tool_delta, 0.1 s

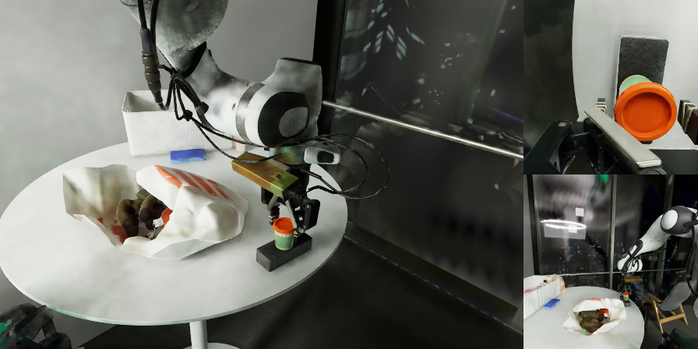R 66 446 617, 0 100 0, -66 0 75, 70. Camera 516, 1 46 89, 100 -3 0

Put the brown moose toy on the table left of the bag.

R498500498499500500499
